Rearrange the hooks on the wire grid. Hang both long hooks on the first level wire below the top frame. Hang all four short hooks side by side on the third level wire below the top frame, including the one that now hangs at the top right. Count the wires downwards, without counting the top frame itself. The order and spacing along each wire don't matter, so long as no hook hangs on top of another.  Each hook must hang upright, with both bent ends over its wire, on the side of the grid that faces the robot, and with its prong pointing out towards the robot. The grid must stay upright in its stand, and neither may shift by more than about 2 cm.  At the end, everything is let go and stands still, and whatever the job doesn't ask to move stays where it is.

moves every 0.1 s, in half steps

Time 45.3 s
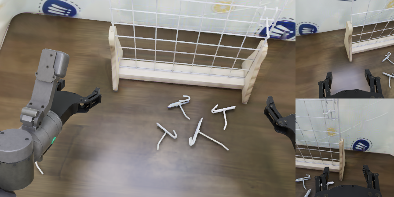C565 R569670334493525597600497507072e572663189 L463676342523558578596497474073e422666222

R491486511504504500483
R480472522506508501483
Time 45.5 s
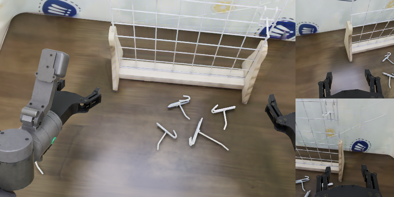C565 R569668335496524597600497505062e571664190 L463676342523558578596497474073e422666222

R462450536510510503473
R455434547514514501481e477518553
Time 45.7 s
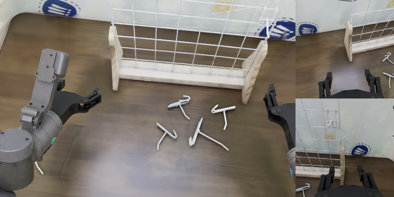C565 R566663339501520598600497499045e568665194 L463676342523558578596497474073e422666222

R449426552516514502472e480516562
R445430552514512503481
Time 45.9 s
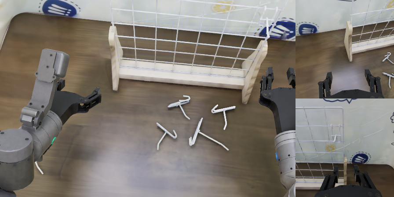C565 R561656344507515599600497494028e565667200 L463676342523558578596497474073e422666222

R456444543512510501489
R465456534510508501500e499506548
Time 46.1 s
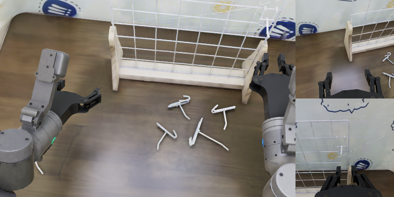C565 R557651348511511599599498489022e563668206 L463676342523558578596497474073e422666222

R482478518504504502500e513502529
R489490507
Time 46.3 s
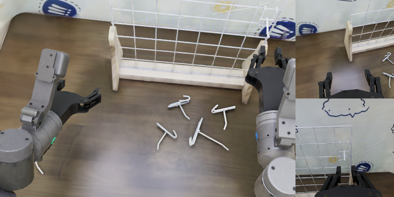C565 R556649349512510599599498489022e564668208 L463676342523558578596497474073e422666222

hold
hold
hold
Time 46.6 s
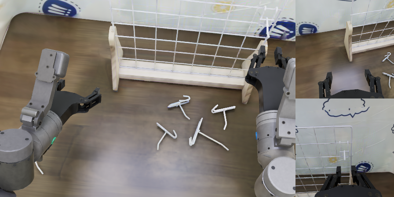C565 R556649350511510599599498489022e564668209 L463676342523558578596497474073e422666222

R501502524 L487514489500492500483
R503506548 L473528477500484500483
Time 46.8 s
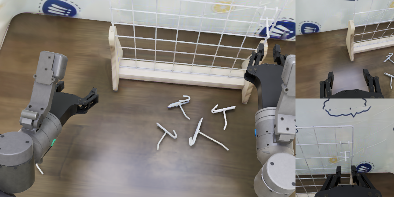C565 R556650353511510599599498489022e564668211 L461677341520558579597497478062e423666219

R507502550 L459550458500474502473
R506500542e531496545 L448564447500466502481
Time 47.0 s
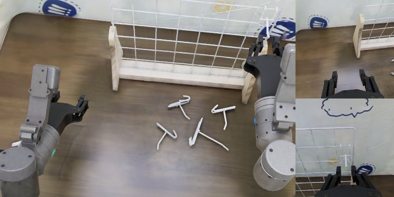C565 R556650357511511599599499489022e565668216 L456682337510557582599498489046e425666212

R505498530e538496536 L443578436498462500472e524486403
R502498522 L440582432498458500481e527480409
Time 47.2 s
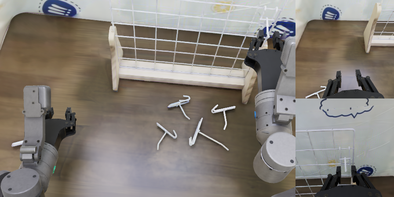C565 R557650360511510599599498489022e568668219 L449689331497556583600499504029e428664202

R499498512500500498478 L438584428498458502489
R500500504500500500478 L440586428498460500500
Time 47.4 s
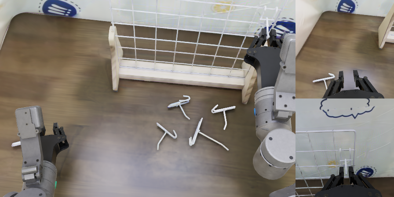C565 R557650361511511599599498489007e569668220 L442696325484555582598499520023e432662194

R500498500500500500490e521496506 L442582432498462500500
Re525496505 L445576437498464500500
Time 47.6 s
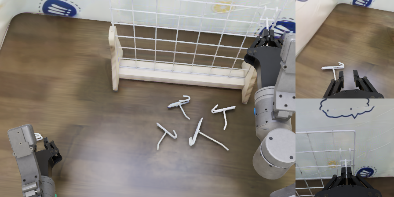C565 R557650361511511599599498489003e570667221 L435704318473555579594499533022e436661189

R500490500496500498500 L459560450498472500500
R498482498490500501500 L468546461498478500500e499494490
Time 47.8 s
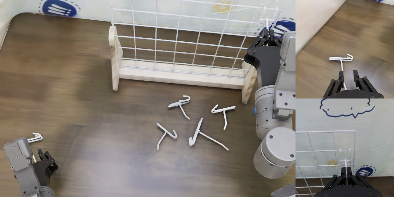C565 R556650361511514598599497489003e571667222 L431709314465555576591499542022e438660187

R500470498486500503498 L482524480498488500500e480498502
R502460498486502503498 L497510494
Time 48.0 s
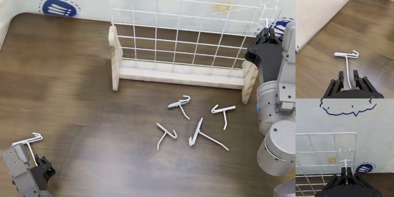C565 R556648361511520597599498489003e570667224 L430712312463556574589500545022e436660187

R503468490494502503498e514496519
R498482482e526498497
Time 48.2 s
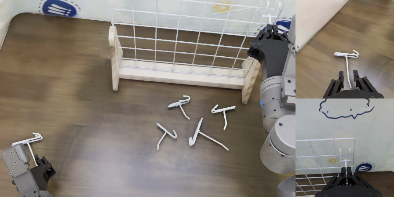C565 R557645359512522597599499488003e570667225 L430712312463556574589500545022e436660187

R495498470 Le483500506
R488504459 Le479500506
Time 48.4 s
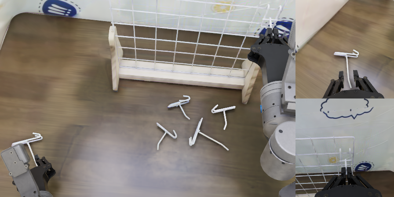C565 R556645356512521597599499488003e571667223 L430712312463556574589500545022e435659187

R466522461
R444536468
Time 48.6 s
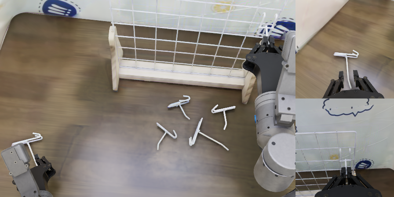C565 R552647353512520597599498488003e570668220 L430712312463556574589500545022e434659187

R420554486
R412564503e483502508
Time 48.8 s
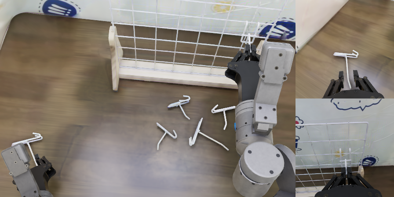C565 R544652352512521597599499488003e567668218 L430712312463556574589500545022e434659187

R407566510e482500520
R407560512 Le485498506
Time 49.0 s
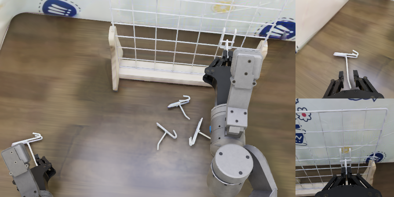C565 R535658353512521597599499488003e565668220 L430712312463556574589500545022e433659188

R411558509 Le485498506
R418556509
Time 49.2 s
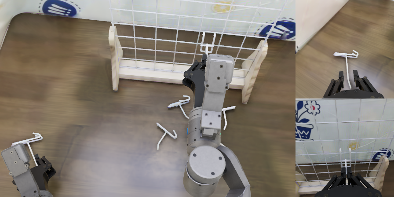C565 R526664354512521597599499488003e560668222 L430712312463556574589500545022e432659188

R438544507e496496535
R452534505e510494537
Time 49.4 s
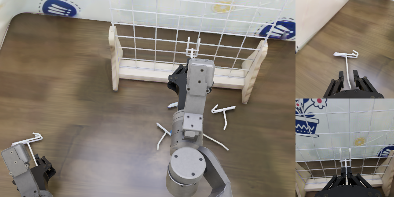C565 R520668355511521597599499488003e559667225 L430712312463556574589500545022e432659188

R478514504
R494506501
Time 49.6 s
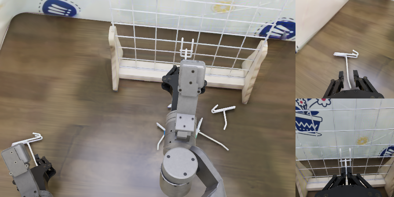C565 R518669355511521597599498489003e560667227 L430712312463556574589500545022e432659188

hold
hold
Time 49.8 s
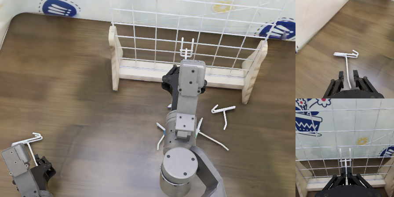C565 R518669355511521597599499489003e560667227 L430712312463556574589500545022e432659188

R502502500
hold
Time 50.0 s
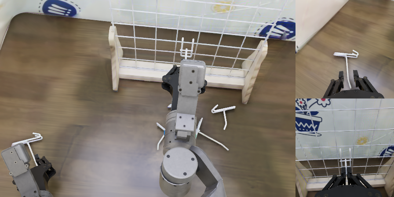C565 R518669355511521597599499489003e560667227 L430712312463556574589500545022e432659188

hold
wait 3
R504502518498498498498 L492516515
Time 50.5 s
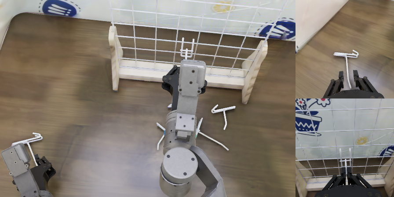C565 R518670356511522597599498489003e560667228 L430712312463556574589500545022e432660189

R506502538 L483532532
R509498543 L480538534
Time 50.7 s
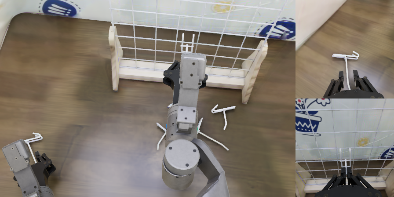C565 R519670360511522597599497490003e560666231 L428716316463556574589500545022e432661192

R506496538e517488546 L481540530
R503496528e525488542 L488536517
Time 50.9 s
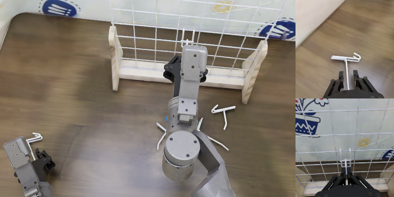C565 R519670363511523597599498489003e561665235 L427720318463556574589500545022e432663194

R505492524 L491528509
R499500514 L496520504
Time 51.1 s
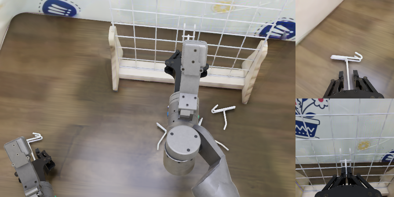C565 R520670365511522597599498489003e563664237 L426723319463556574589500545022e432663196

R501508508 L498514502
R500516502502498500498e519494512 L500508502500500502478
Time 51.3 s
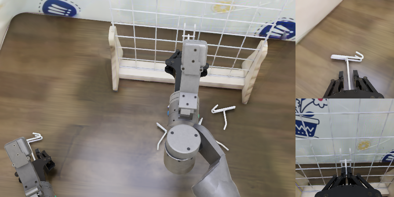C565 R520671366511522597599498490003e563664238 L426724319462556574589500545017e432663196

R498520500504498500498e524494514 L500504500500500502478
R500518502 L502500500500500500489
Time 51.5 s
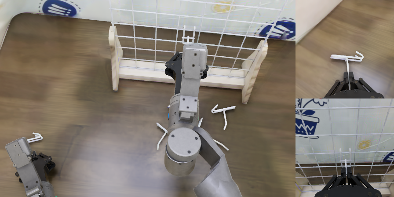C565 R520673366510520597599498490003e565664239 L426724319462556574589501545003e432663196

R498514500504500500498
R500506500502500500520 L500480500
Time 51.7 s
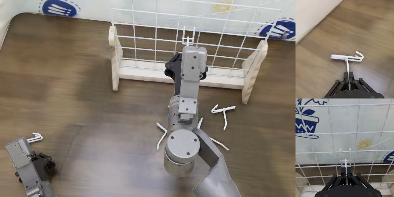C565 R520674366510519598599498490005e566663239 L426723319462556574589500545003e432663196

R498506498500500500520e513494511 L500462500
R497502492500500500515e517494510 L506436503501502494497
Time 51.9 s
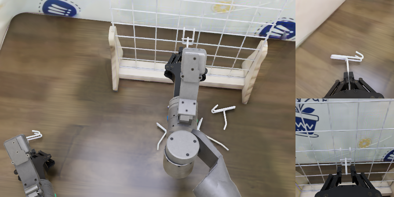C565 R520675365511519597599498489020e567663240 L427719320463556574589499545003e432663196

R497494488 L515420506501502488497
R496492478 L539412524503506472497
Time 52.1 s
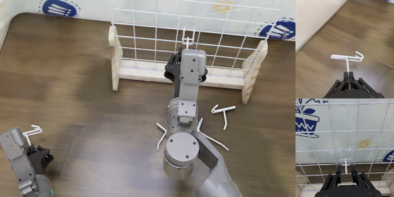C565 R520674364511519598599498490021e568663240 L430711321469559574590493543003e432663195

R495496468 L564416537503510455497
R499502454 L569414545503510449497
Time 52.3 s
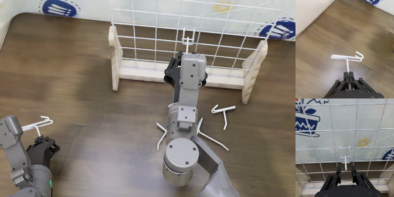C565 R519673361511519598599498489021e569664238 L438704324483564575589477540003e434664197

R502504443496498500500 L567414547503510449497
R528540443490492499500e555504454 L566412549505508451497
